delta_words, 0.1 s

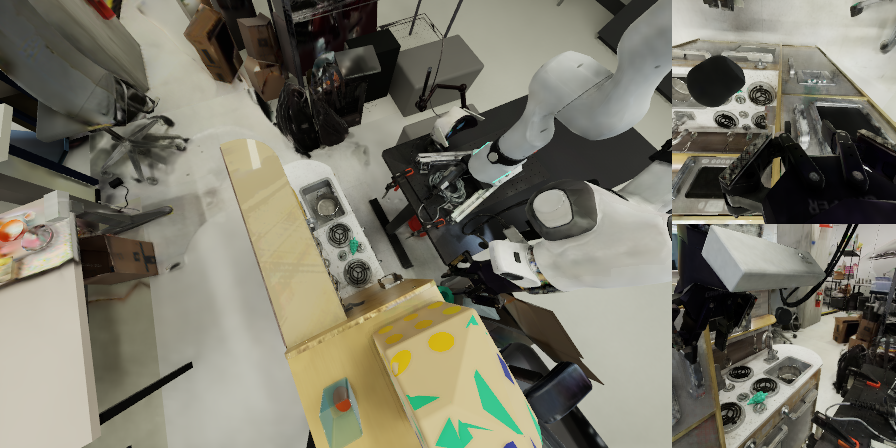R 315 545 -16, -31 94 -16, 47 0 -88, 43. Camera 986, -1 96 27, 100 1 0

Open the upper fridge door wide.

R left 16 down 16 near 13 tipnear 1 cw 1 tipleft 1 open 1
